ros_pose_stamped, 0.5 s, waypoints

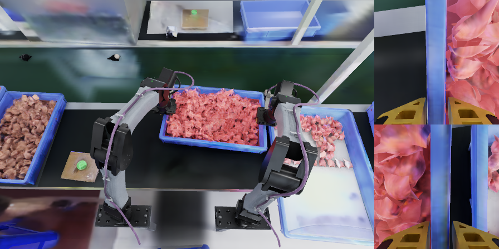R 372 -337 109, 32 -3 -95, -12 -99 -1, 15. L 416 80 109, 27 -3 -96, -11 -99 0, 15. Camera -84 -27 894, 48 2 -88, 2 -100 -1
right_pose: {position: {x: 0.3715, y: -0.3367, z: 0.1087}, orientation: {x: 0.985, y: -0.061, z: 0.161, w: 0.006}}
right_gripper: {position: 0.0153}
left_pose: {position: {x: 0.4157, y: 0.0798, z: 0.1085}, orientation: {x: 0.989, y: -0.055, z: 0.135, w: 0.007}}
left_gripper: {position: 0.0152}

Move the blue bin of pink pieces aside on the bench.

right_pose: {position: {x: 0.3887, y: -0.1435, z: 0.1051}, orientation: {x: 0.985, y: -0.058, z: 0.160, w: 0.013}}
right_gripper: {position: 0.0000}
left_pose: {position: {x: 0.4263, y: 0.2714, z: 0.1103}, orientation: {x: 0.989, y: -0.053, z: 0.138, w: 0.012}}
left_gripper: {position: 0.0000}
